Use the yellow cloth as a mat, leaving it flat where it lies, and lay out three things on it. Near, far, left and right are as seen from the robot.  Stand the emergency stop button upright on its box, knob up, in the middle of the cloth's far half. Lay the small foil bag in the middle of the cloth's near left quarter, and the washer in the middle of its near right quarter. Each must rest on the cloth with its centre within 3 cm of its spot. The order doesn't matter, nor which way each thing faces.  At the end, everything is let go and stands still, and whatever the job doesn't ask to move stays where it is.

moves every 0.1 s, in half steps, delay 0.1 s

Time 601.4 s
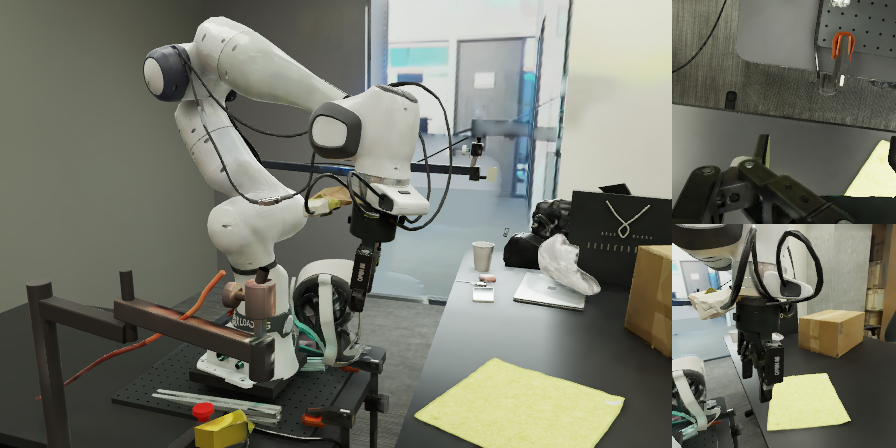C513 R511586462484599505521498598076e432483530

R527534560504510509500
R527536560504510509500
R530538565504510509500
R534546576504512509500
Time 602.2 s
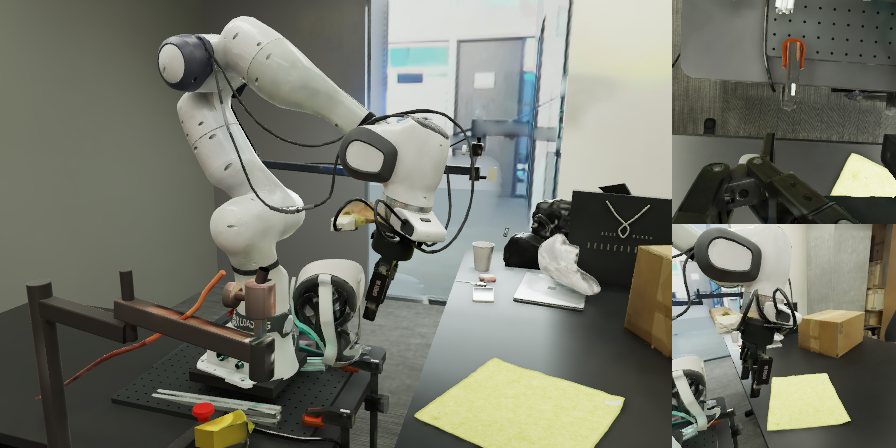C513 R518597482473596512529496596068e441480526

R529538559503510507500
R531540561502510509500
R532542565504512509500
R536546576504512511500
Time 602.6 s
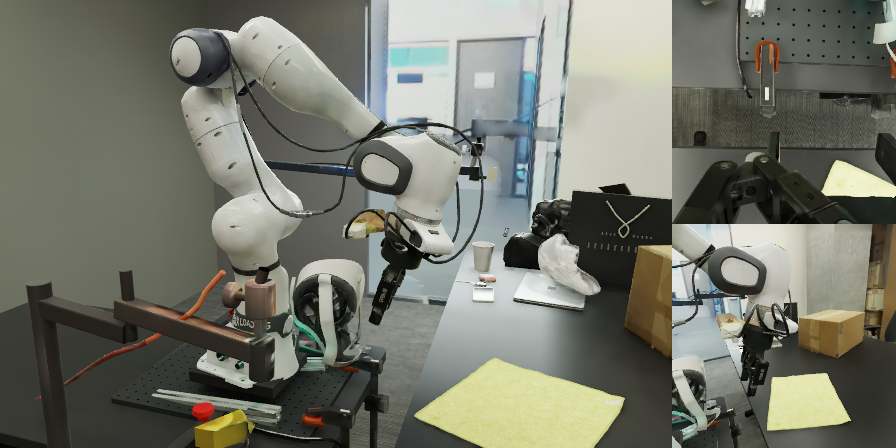C513 R520602490470594514532496595068e446478523

R529536559502510509500
R531538559502510509492
R534540564504510509492
R541544573504512511494
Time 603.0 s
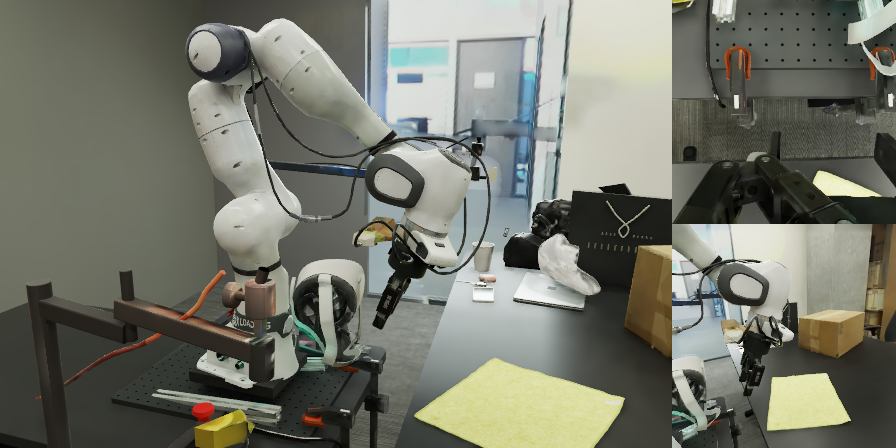C513 R523608500466592517536496593060e453477521

R536534556502510509500
R535536560502510509500
R536540564504510511500
R538546577504512511500
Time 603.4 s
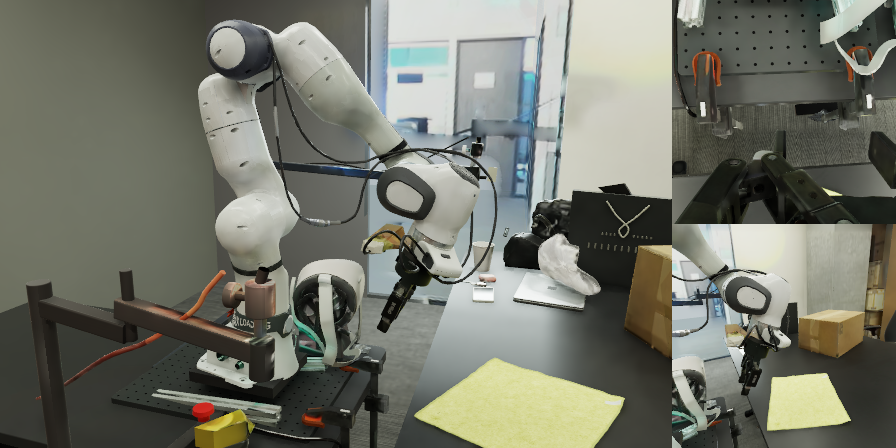C513 R526613509462590520539496592060e462476519

R531536559502510509500
R528540563504510511493
R528544567504512511493
R530550577504512511494
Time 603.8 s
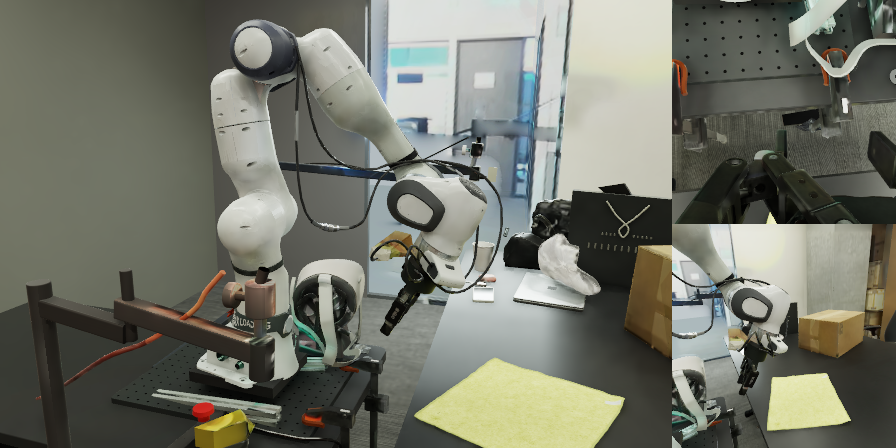C513 R528619518458588524543496590053e472477518

R528556585504512513500
R525560589505514515500
R523562590505514515500
R520546563504512511500
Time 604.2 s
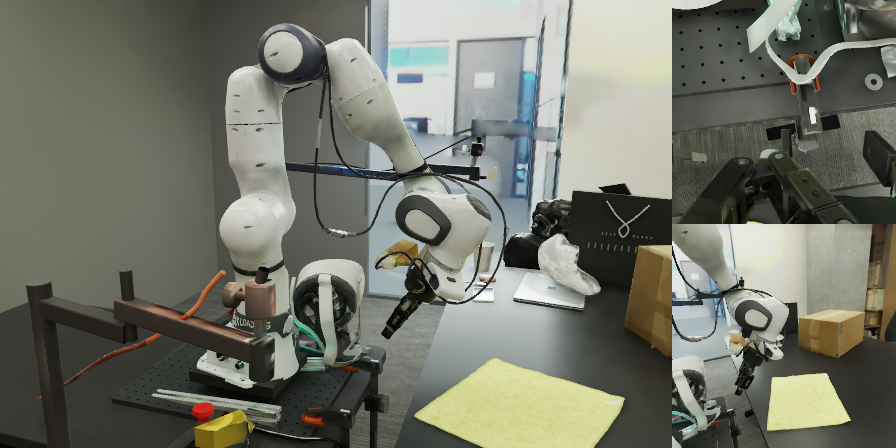C513 R530627531453583529548497588053e484480517

R516548562504510511491
R514548566504512511491
R512550574504512511494
R512542562502510511500
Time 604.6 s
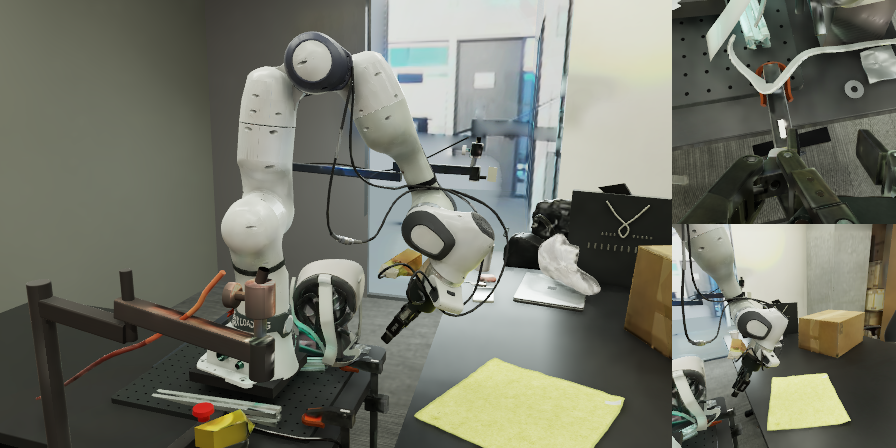C513 R530634540449580532551498586044e493483517

R511540557502510509500
R511536549500510508500
R510532545501510506500
R508528540501508506500
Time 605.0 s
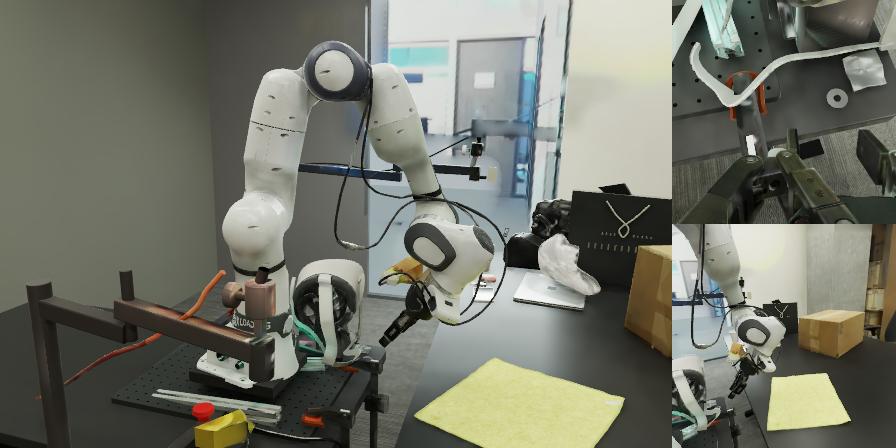C513 R530638545447578535553499585045e500486518

R509524536501508504500
R510520531499508504500
R511518529500506502500
R509516526500506502500
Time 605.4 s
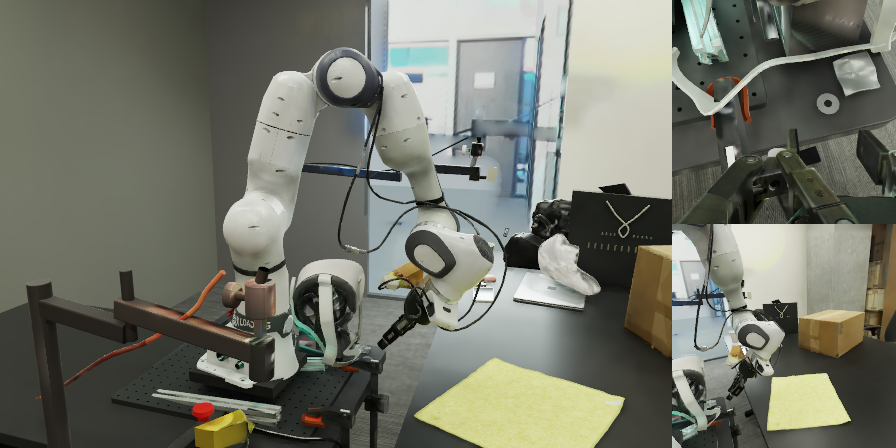C513 R530641549446576536555499584045e504488518

R509514526500506502500
R509514526500506502500
R510510522498506502500
R511508516
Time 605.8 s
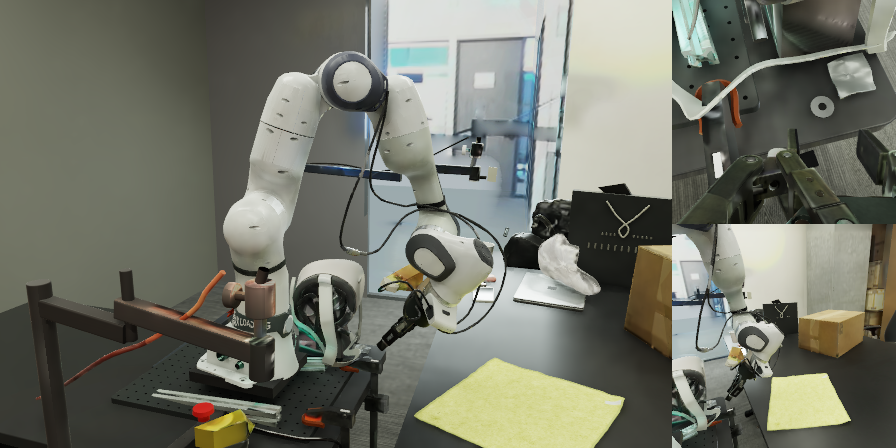C513 R529643551445575537555499583045e506489518

R509504514
R510502512
R510502510
R510502510
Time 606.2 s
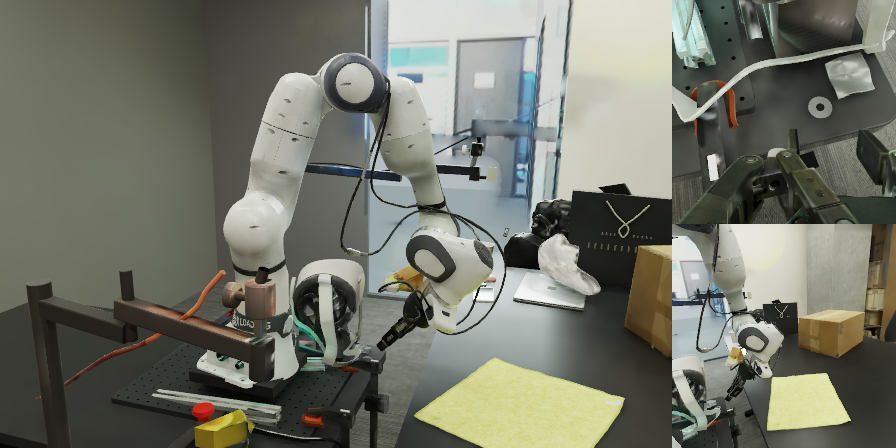C513 R530643552445575537556500583045e507490518

R508502510
R505502507
hold
hold
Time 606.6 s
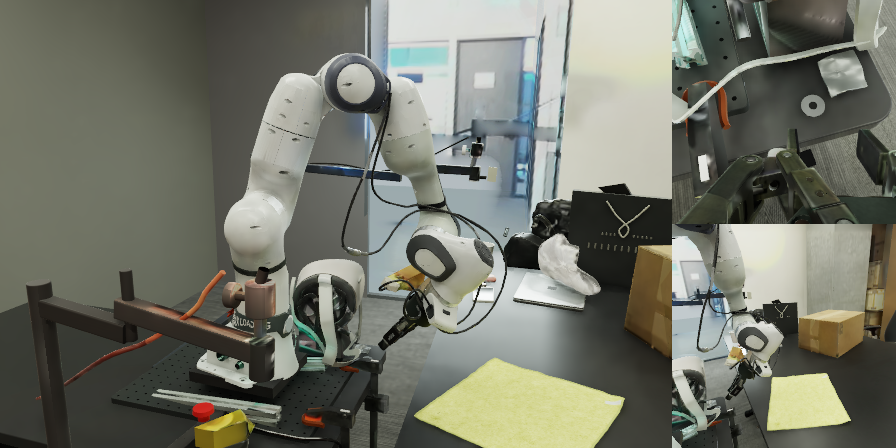C513 R531643553446575537557500582045e507490519

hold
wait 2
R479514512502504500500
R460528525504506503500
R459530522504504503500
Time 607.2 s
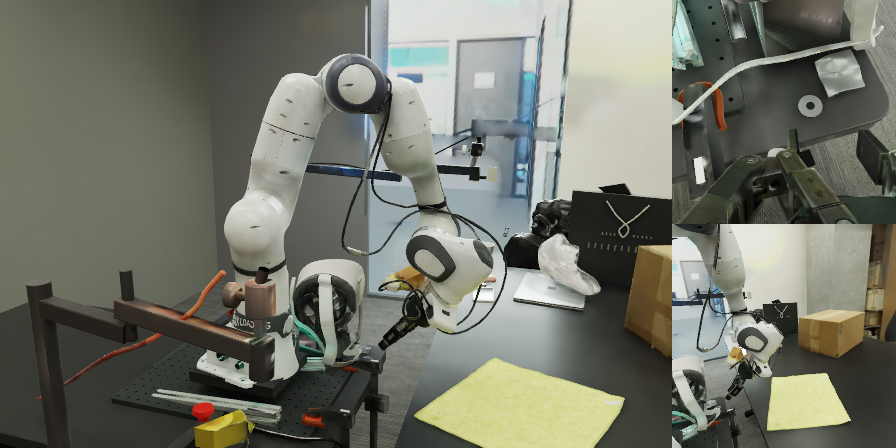C513 R529645555446575539560501580045e508491519

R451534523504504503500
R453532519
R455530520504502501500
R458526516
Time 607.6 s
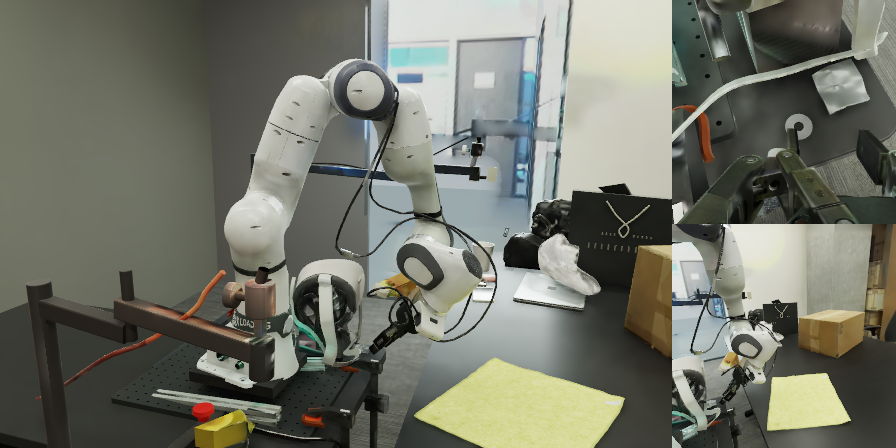C513 R524650559446573542562502578045e511493520

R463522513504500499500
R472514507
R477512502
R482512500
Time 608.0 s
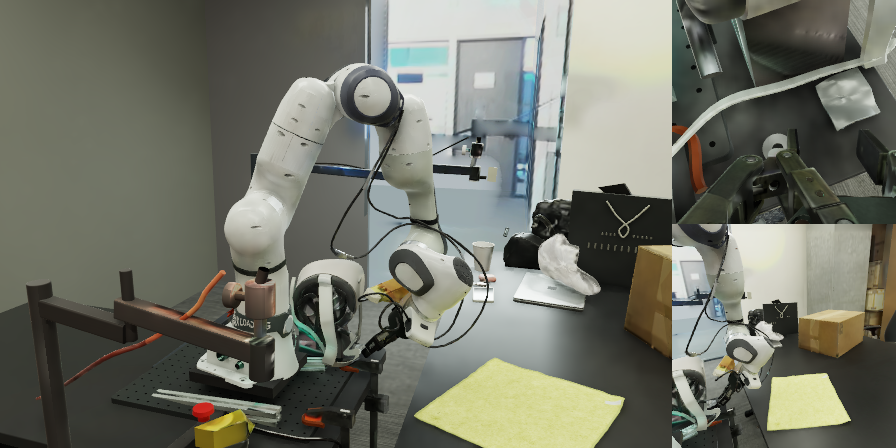C513 R521653561446573543564502577045e513495520

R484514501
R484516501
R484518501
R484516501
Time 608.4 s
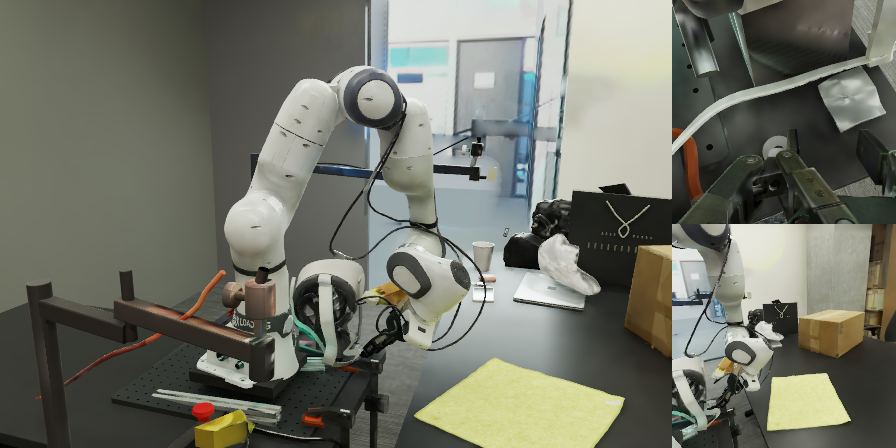C513 R520655562447573543564501577045e515496520

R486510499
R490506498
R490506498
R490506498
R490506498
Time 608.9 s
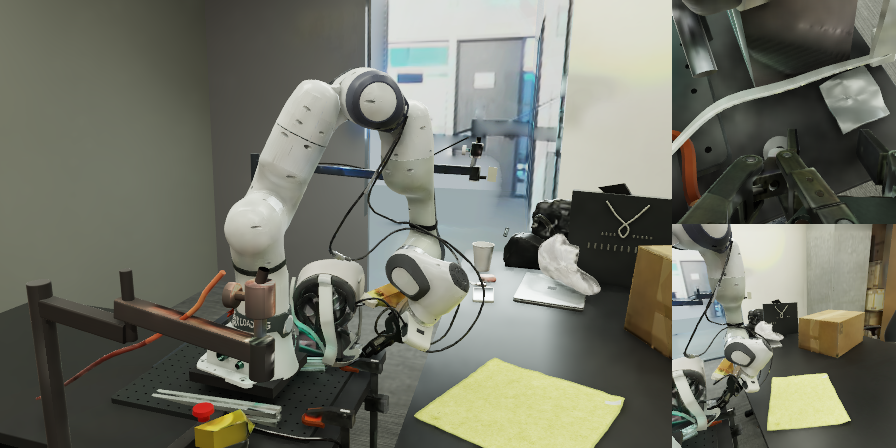C513 R520655562446573543564501577045e515496520

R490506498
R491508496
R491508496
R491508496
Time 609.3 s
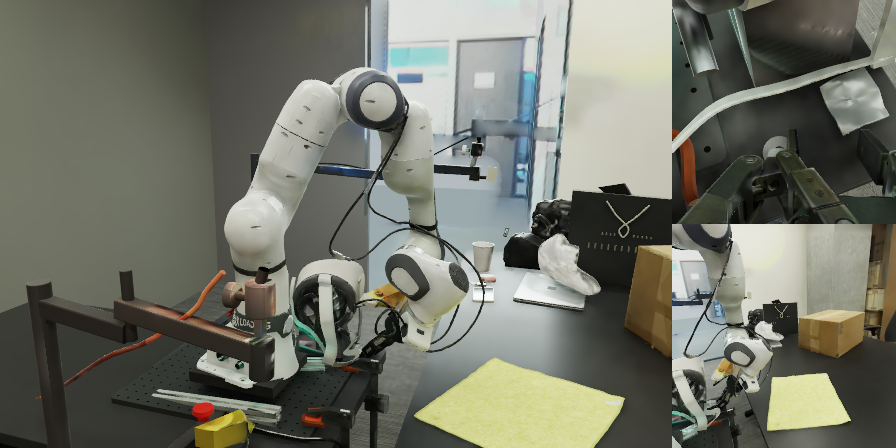C513 R519655562447573543563500578045e515496520

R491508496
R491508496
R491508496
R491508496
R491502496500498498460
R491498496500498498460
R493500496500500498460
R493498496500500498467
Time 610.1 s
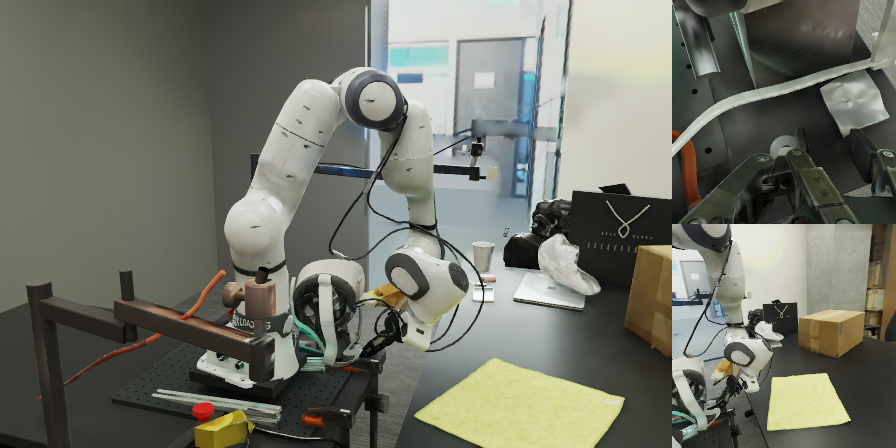C513 R519654562446572544563500577020e515496520

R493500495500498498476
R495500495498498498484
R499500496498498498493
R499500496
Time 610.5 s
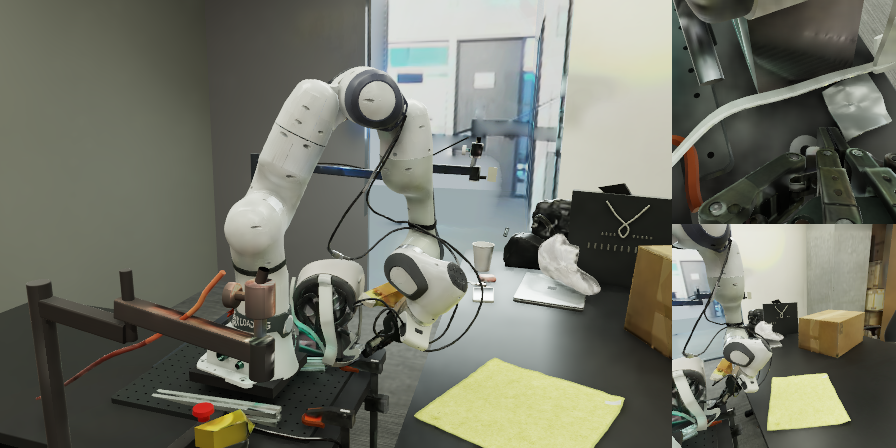C513 R518654562446572544563500578000e515496520

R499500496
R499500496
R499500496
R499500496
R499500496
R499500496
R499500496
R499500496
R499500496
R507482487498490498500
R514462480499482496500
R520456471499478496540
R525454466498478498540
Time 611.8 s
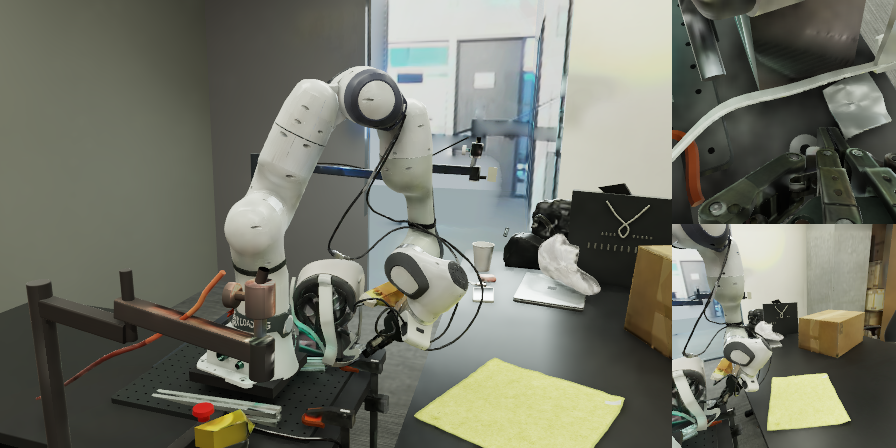C513 R520654561446573541560499580002e514495520

R521456465498482500538
R517462467498484502530
R512468468495486503521
R510470469495486503513
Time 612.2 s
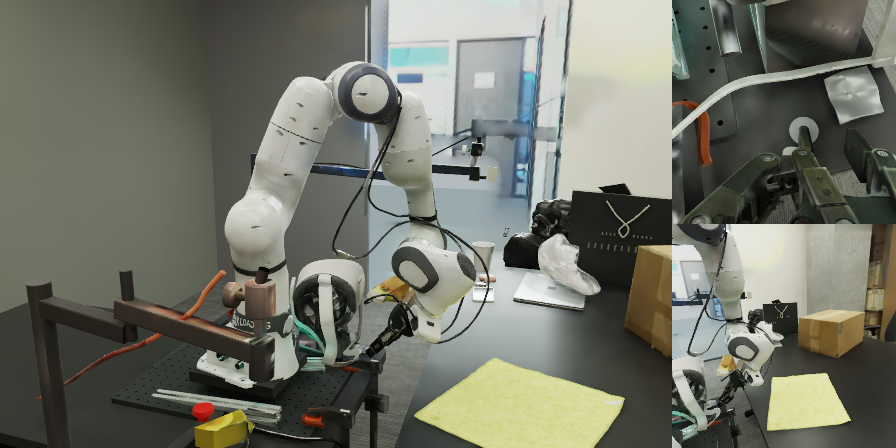C513 R523651558445574538554497584036e512493520

R510472471495488503505
R510470471495488505500
R507472475495490505500
R504474478495492505500
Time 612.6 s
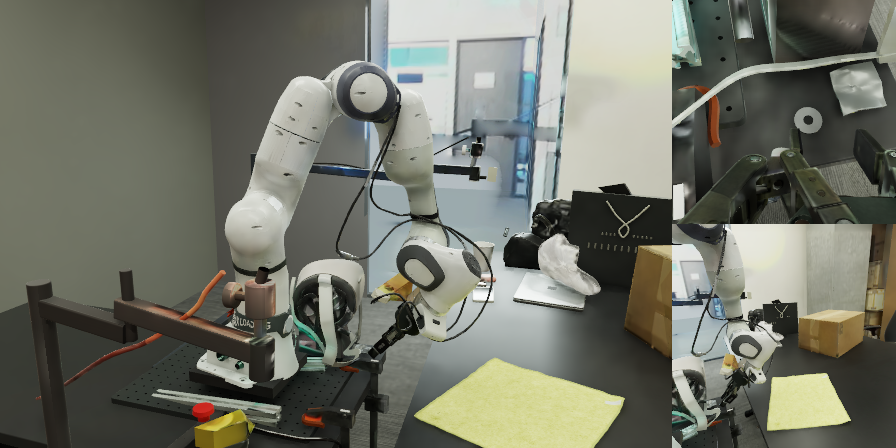C513 R525650556444575535550497586041e511493520

R502476480495496505500
R498476481495496505500
R497476483495496505500
R499478485
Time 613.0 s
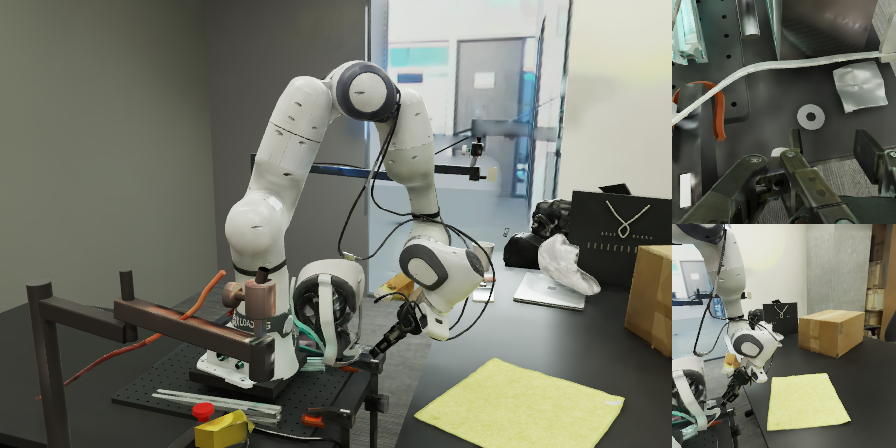C513 R525648555442574533549499587041e510492520

R500484492
R499492496
hold
R496504499
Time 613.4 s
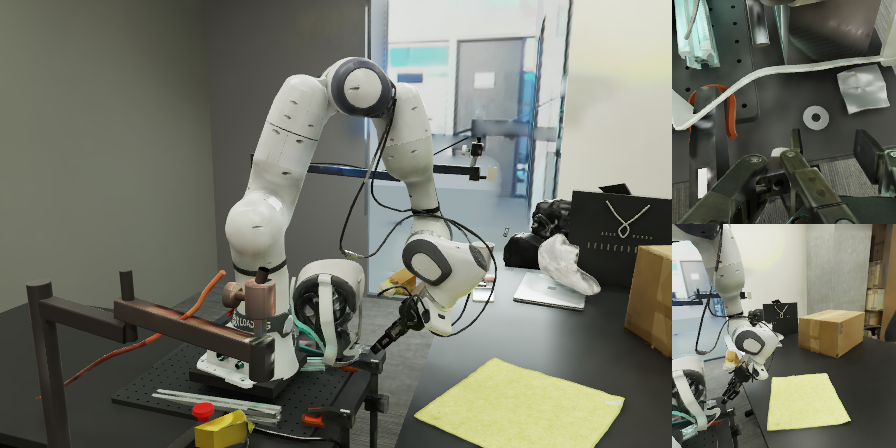C513 R525646554441574532548500588041e509491520

R496504499
R496504499
R496504499
R496504499
R498504500
R498504500
R500504500
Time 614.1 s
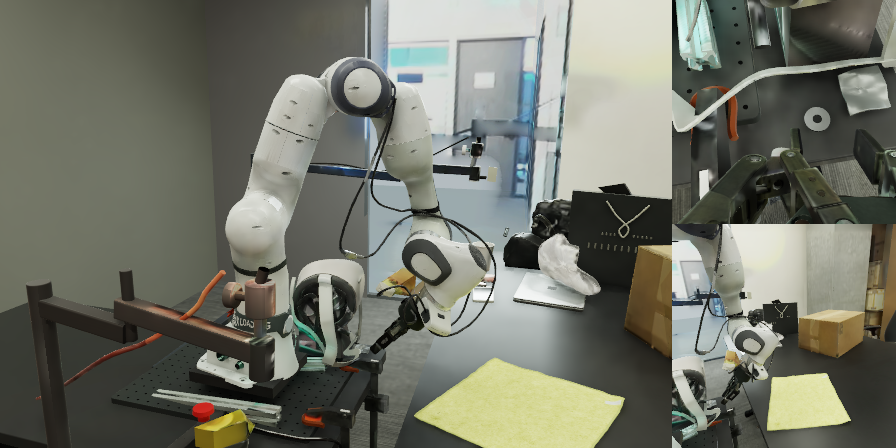C513 R524646554441574532548501588041e509492520

R500504500
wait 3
R504502501
R504502501
R490512510
R474522517
R474522517
R469524524
R470522529
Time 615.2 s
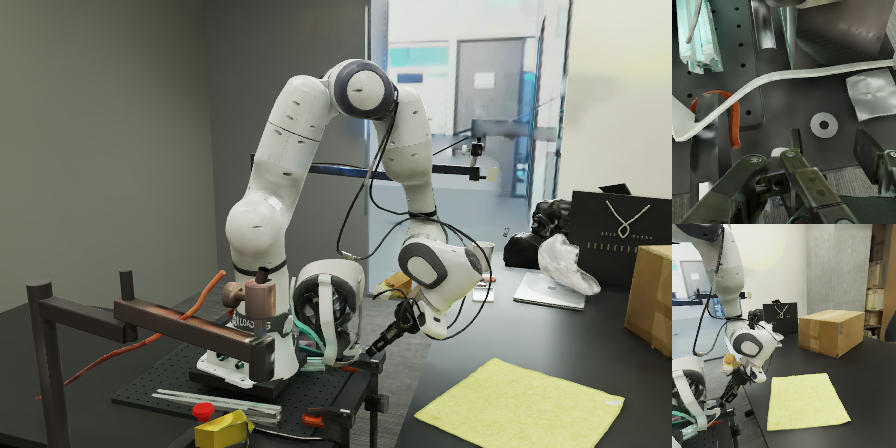C513 R521649554440574531547502588041e510493521

R472522529
R479516526
R484516521
R488514520505504497500
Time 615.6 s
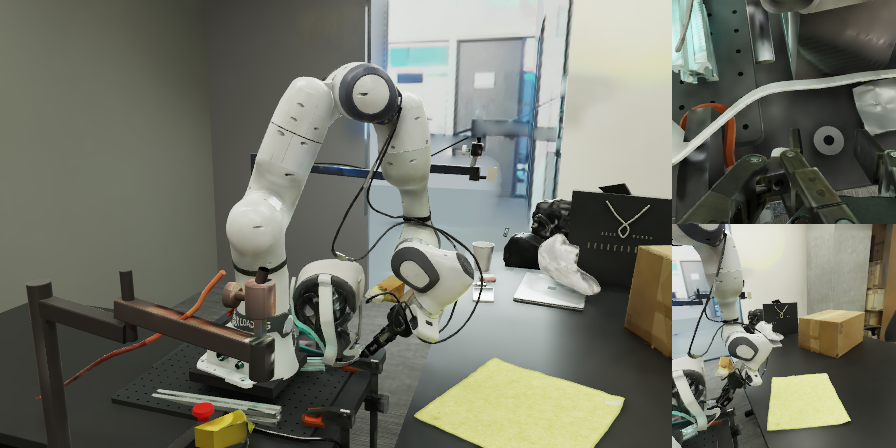C513 R518652556440574530547502588041e512494521

R490516518505504497500
R490514518505502497500
R493516517
R495516517
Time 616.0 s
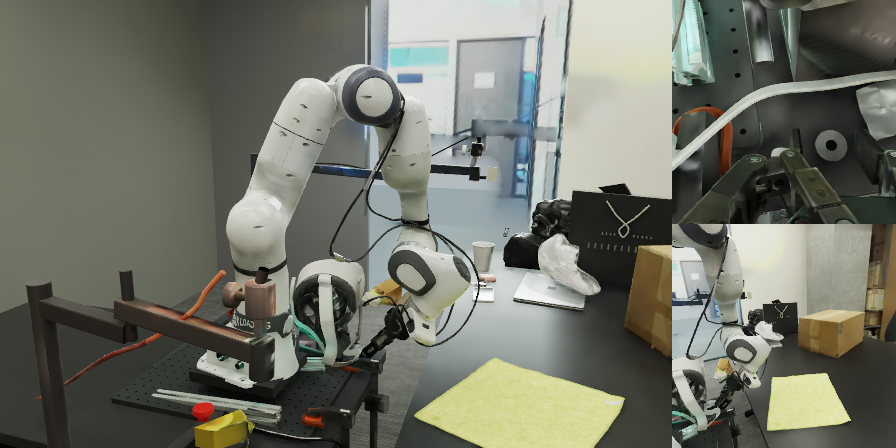C513 R516654557440574531547502588041e514495521

R495518517
R497512518
R499508516
R499506516
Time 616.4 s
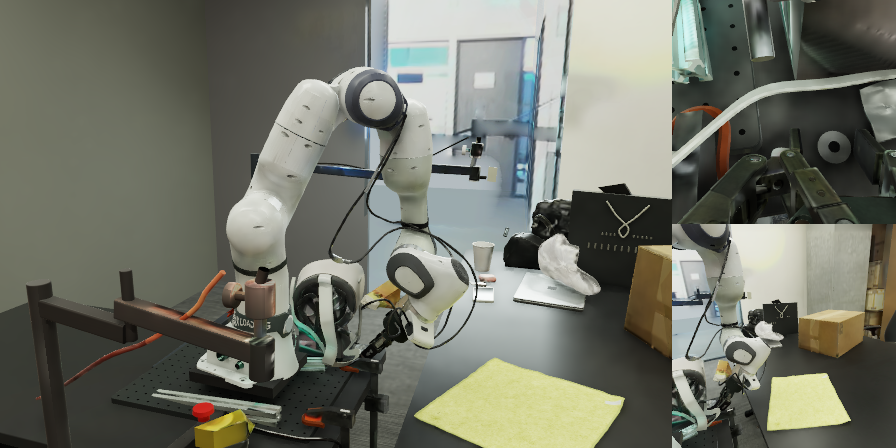C513 R516655557440574531547502588041e515496522

R499506516
R499506516
R499506516
R497506514
R498506508
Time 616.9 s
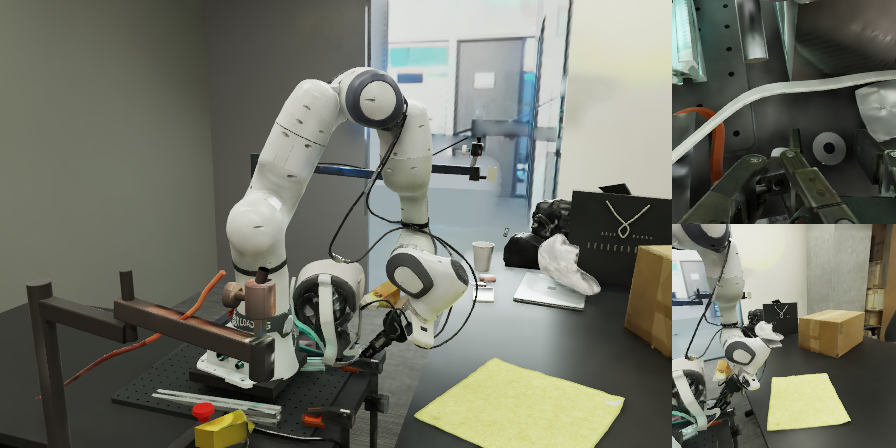C513 R516655558441574532548500588041e515496522

R497506506
R497506504
R497506504
R497506504
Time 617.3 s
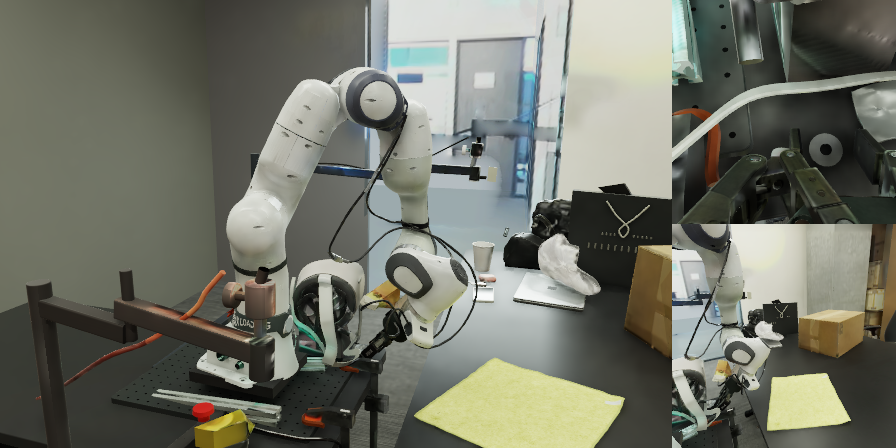C513 R516655559441574533548500588041e515496522

R497506504
R497506504
R497506504
R497506504
R497506504
R497506504
R497504504500500500460
R497502504500500500460
R498502502500500500461
R498504502500500500470
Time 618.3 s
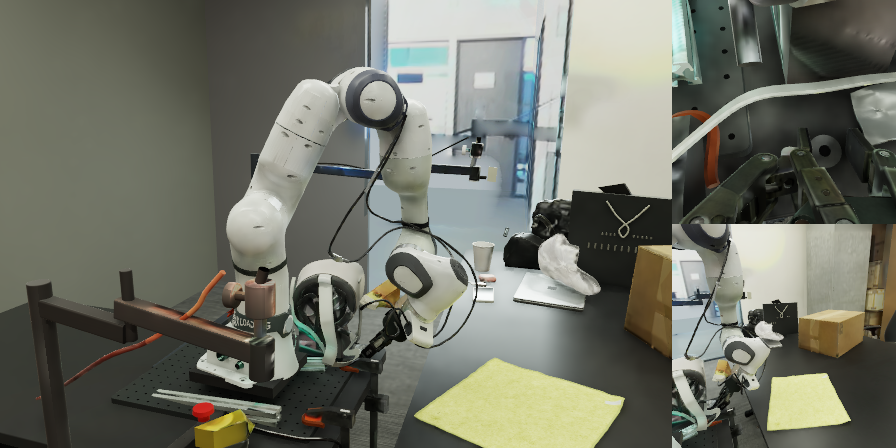C513 R516655559441574533548500588024e515496522

R498504500500500500476
R498504500500500500476
R498504500500500500476
R498504500
R498504500
R498504500
R498504500
R498504500
R498504500
R498504500
R498504500
R498504500
R498504500
R518482489
R539460479
R569428463
R594398447
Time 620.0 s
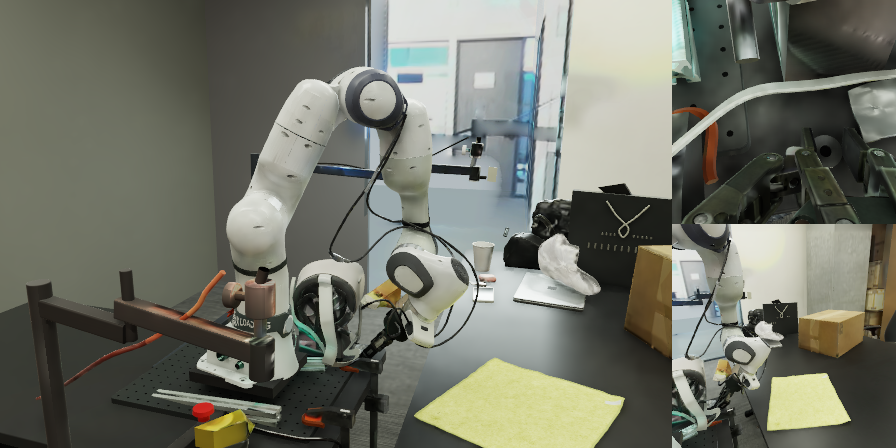C513 R519654558442574533549499587024e513495521

R597394433
R592402426
R578418424495500503490
R551440439493500505490
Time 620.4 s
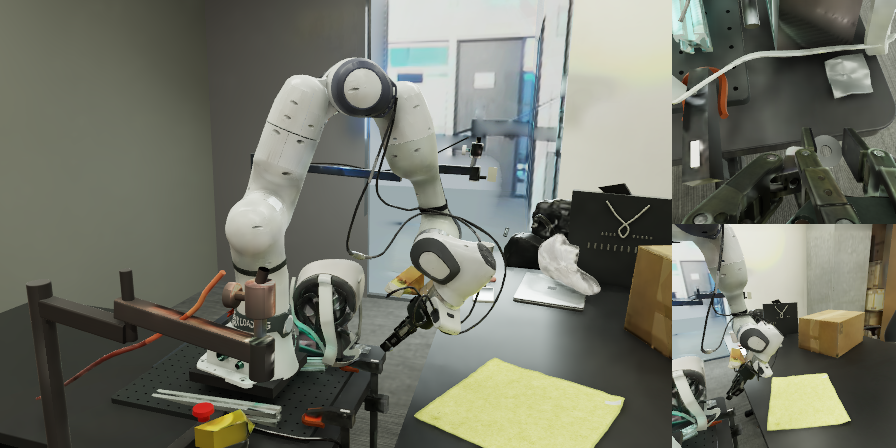C513 R533643551443575535548496587024e509491519

R548458434493500507490
R549468426493500507490
R558472414495498507490
R548478424495500507490
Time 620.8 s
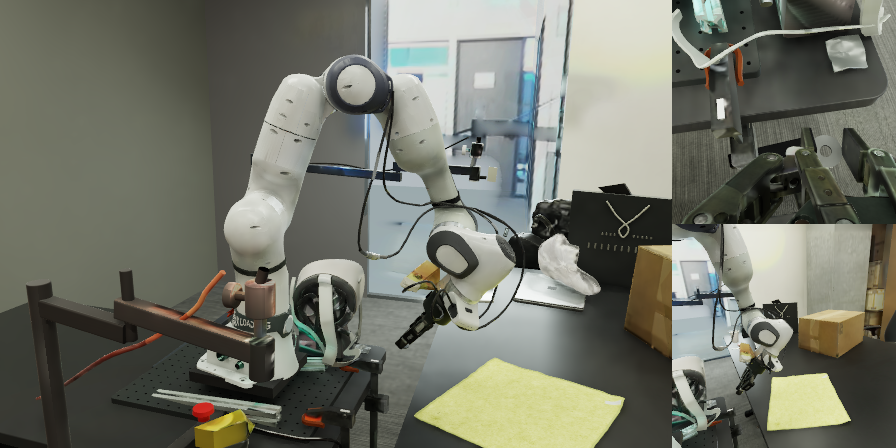C513 R541639544444576534549496587024e509491517

R548488420496500507490
R549496416496498507490
R555500409498496508490
R544498423498496508490
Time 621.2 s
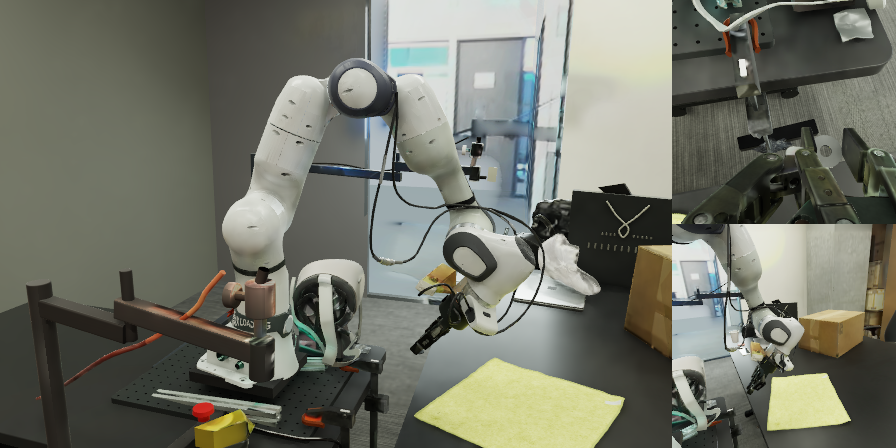C513 R548640535445576534550497587024e512494514

R546498419498496508490
R550500414498496508490
R555498405498494508490
R545496417498496508490
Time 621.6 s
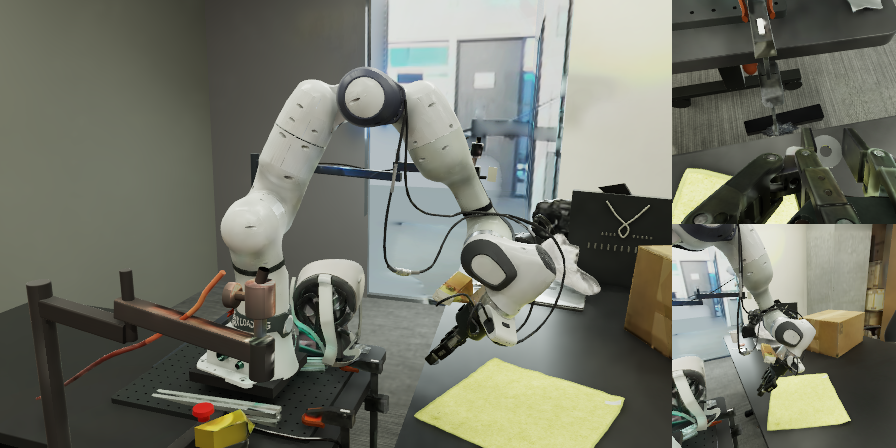C513 R556642527445576534550497587024e516498511

R545502415498496508490
R546508413498496508490
R551512406498494508490
R541508418498494508490
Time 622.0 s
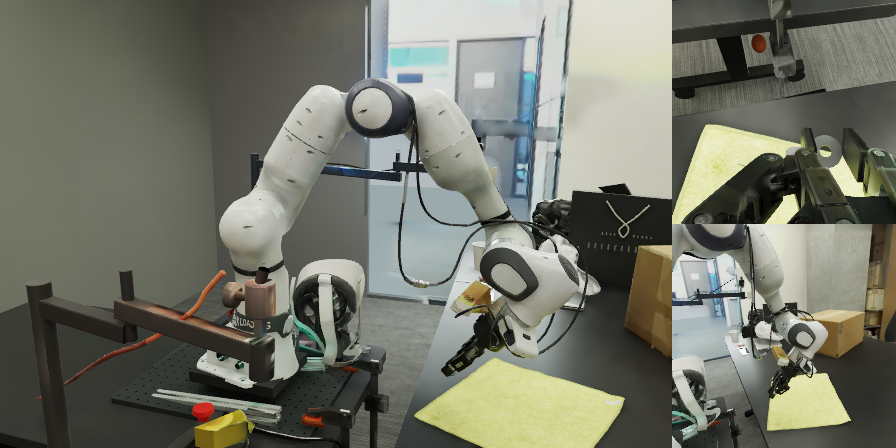C513 R564645517445576534550497587024e522504507

R532520429498496508490
R524526440498496508490
R519530445496496507490
R514526448496494507490
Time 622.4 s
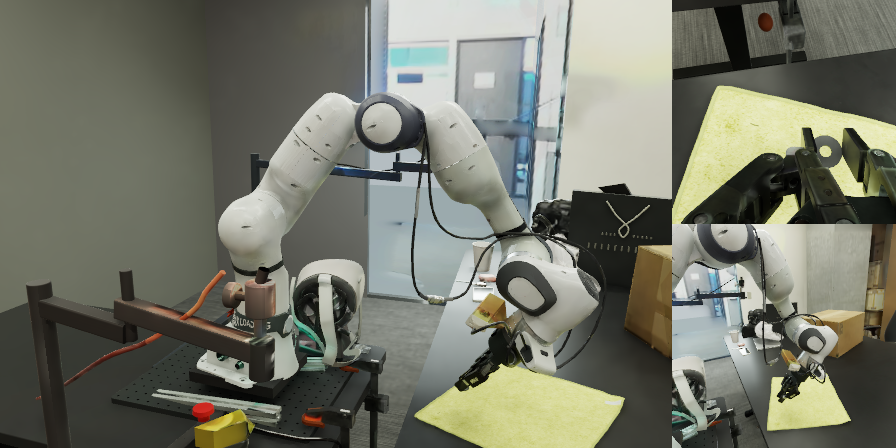C513 R568650512445576535550497586024e526510505

R512520449496494507490
R509508455496496507490
R506504458497496506490
R501500464497496506490
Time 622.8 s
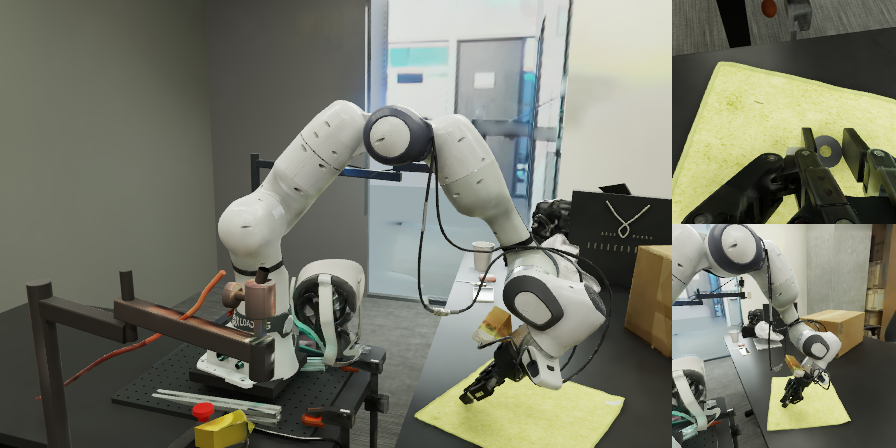C513 R570656510444575535550497587024e529515504

R499500465497496506490
R499500465497496506490
R499502465497496506490
R499502465497496506490
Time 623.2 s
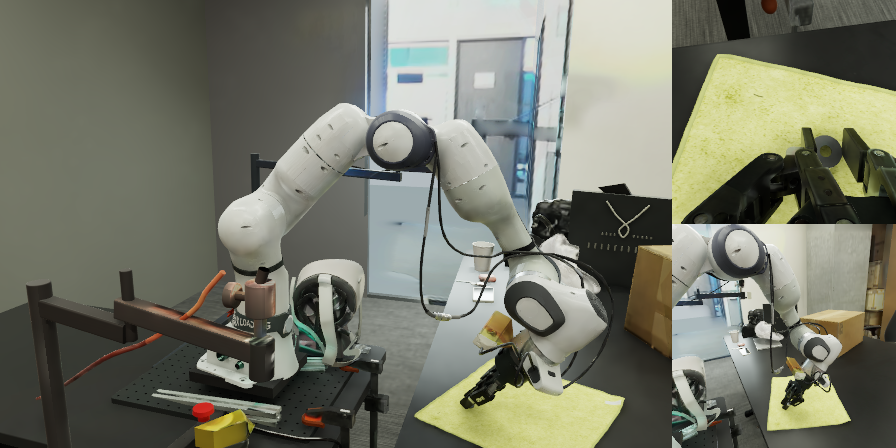C513 R570657510443575535550498587024e530516503

R499496465497496504490
R499494465497496504490
R499494465497496504490
R499494465497496504490
R499494465497496504490
R499494465495496503490
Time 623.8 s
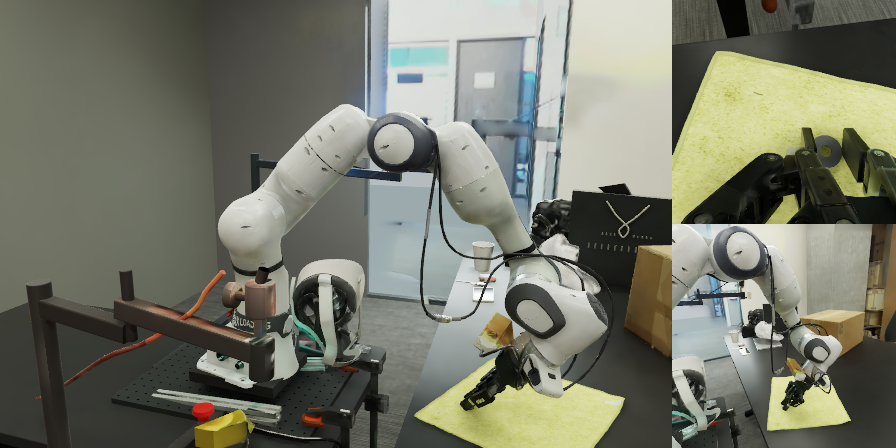C513 R570658509443575534549498587024e531517503

R498494469497498504490
R498494479
R498496489
R498496500
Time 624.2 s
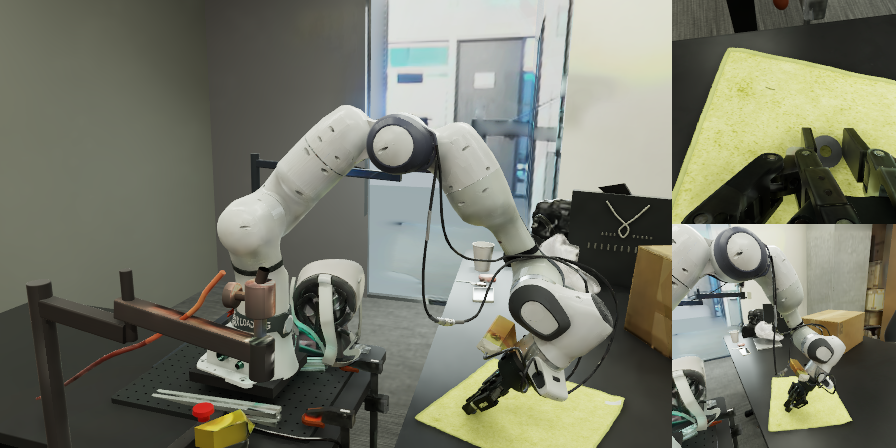C513 R569658505442574533549499587024e531518502

R499496506
R499496506
R499496506
R499496506
R501496506
R499496504
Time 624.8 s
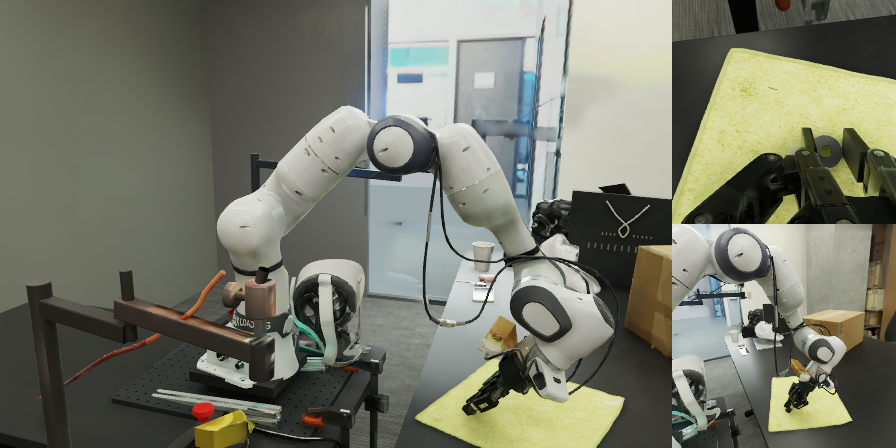C513 R569658506441574533548499588024e531518502

R499496504
R500496502
R500496500
R500496500
R500496500498500500520
